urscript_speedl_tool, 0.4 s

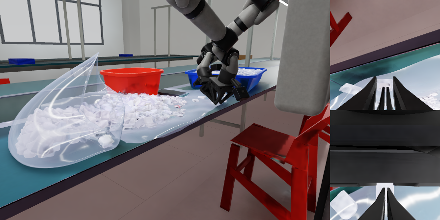R 191 196 846, 25 78 -58, -91 -1 -41, 2. L 203 198 823, -15 93 34, -91 1 -42, 21. Camera 213, 0 27 96, 100 0 0

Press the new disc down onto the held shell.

speedl(in_tool([0.025, 0.006, -0.052, -0.14, 0.00, 0.15]), a=5) # right
rq_move(206) # right
speedl(in_tool([0.000, 0.000, 0.000, 0.00, 0.00, 0.00]), a=5) # left
rq_move(216) # left
